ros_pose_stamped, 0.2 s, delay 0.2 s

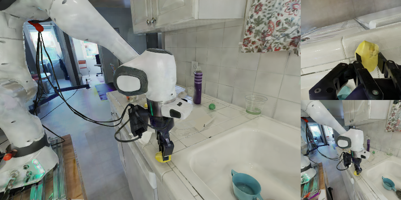R 407 -367 247, 1 0 -100, 34 94 0, 33. Camera 172 -698 614, 47 80 -37, 84 -53 -7
pose: {position: {x: 0.4066, y: -0.3666, z: 0.2473}, orientation: {x: 0.173, y: 0.985, z: -0.001, w: 0.005}}
gripper: {position: 0.0332}

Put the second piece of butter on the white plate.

pose: {position: {x: 0.4007, y: -0.3659, z: 0.2759}, orientation: {x: 0.172, y: 0.985, z: -0.001, w: -0.003}}
gripper: {position: 0.0328}
